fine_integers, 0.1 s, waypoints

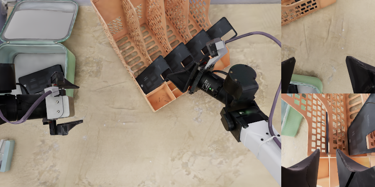R 437 -90 127, 61 71 -35, 38 -64 -66, 28. L 337 185 191, 11 -78 -62, -99 -13 -2, 88. Camera 299 1 713, 13 2 -99, -1 -100 -2
43670,-8954,12692,-20561,-804,-9679,2844,33742,18503,19089,18079,-15975,8911,8806

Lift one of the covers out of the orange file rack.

44835,-8278,13491,-20204,-988,-10385,2832,33871,17916,18882,17720,-15776,9221,8840
